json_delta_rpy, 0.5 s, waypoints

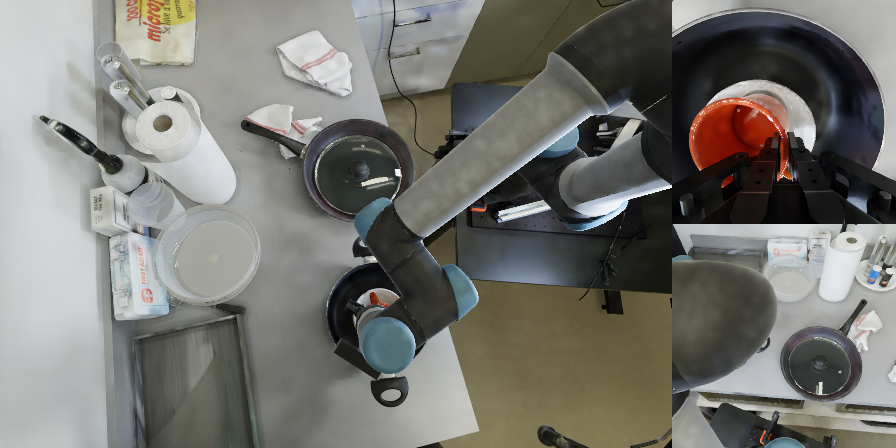R 438 267 122, -6 -16 -99, 70 -71 7, 7. Camera 523 262 919, -7 -27 -96, -97 24 1

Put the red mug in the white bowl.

{"arm": {"position": {"x": 0.2, "y": 0.2, "z": -12.5}, "rotation": {"roll": 0.0, "pitch": 0.0, "yaw": 0.1}, "grip": 0.03}}
